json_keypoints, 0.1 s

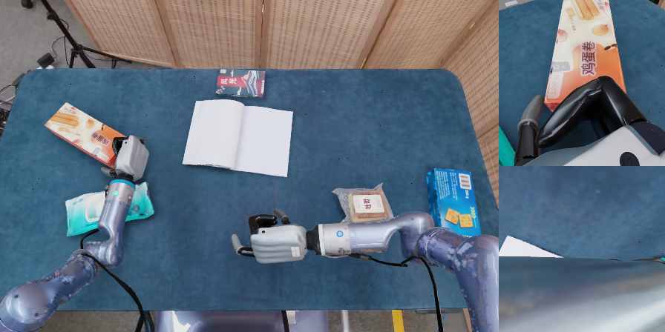R 366 -38 132, 42 27 -87, -53 85 1, 97, tips -34 68 137, -44 152 145, -40 75 88, -58 70 83, -71 71 70. L 579 346 32, 34 66 -67, 88 -48 -3, 96, tips 6 70 139, 17 156 145, 25 77 92, 37 78 76, 51 81 63. Camera 222 -16 833, 38 0 -93, 1 -100 1
{"right": {"points": [315.6, -69.8, 236.1, 396.9, -87.4, 131.6, 335.3, 12.4, 132.7], "thumb": [-33.9, 68.1, 137.1], "index": [-44.1, 151.8, 144.8], "middle": [-40.1, 74.9, 88.5], "ring": [-57.8, 70.2, 83.3], "little": [-71.1, 71.0, 70.1]}, "left": {"points": [537.8, 266.7, 112.2, 630.1, 318.2, 30.7, 528.0, 374.3, 34.0], "thumb": [5.8, 70.2, 138.8], "index": [16.9, 156.1, 145.4], "middle": [24.7, 77.0, 92.1], "ring": [37.3, 78.1, 76.4], "little": [51.0, 81.2, 62.5]}}

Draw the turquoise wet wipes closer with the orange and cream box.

{"right": {"points": [315.5, -69.8, 235.9, 398.2, -89.7, 131.3, 333.6, 14.9, 132.6], "thumb": [-33.8, 68.9, 136.7], "index": [-44.2, 151.3, 144.9]}, "left": {"points": [535.9, 262.6, 123.0, 631.0, 312.5, 41.7, 523.8, 371.9, 45.2], "thumb": [5.8, 70.3, 138.8], "index": [17.0, 155.5, 145.5]}}
